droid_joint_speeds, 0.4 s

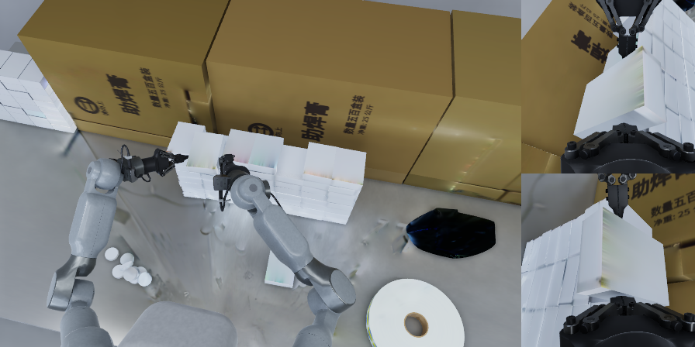R joints 2 76 -25 79 -28 -28 -54, 703 141 367, 64 50 -59, 62 11 77, 2. L joints 21 -51 -18 -74 11 -17 60, 692 250 364, 64 -68 -37, -61 -16 -77, 2. Camera 7 -169 1511, 50 12 -86, 22 -98 -1

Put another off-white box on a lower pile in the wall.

[-0.07, 0.00, 0.01, 0.00, 0.01, 0.04, 0.08, 0.97, 0.01, 0.01, 0.02, 0.01, 0.05, -0.03, -0.02, 0.97]
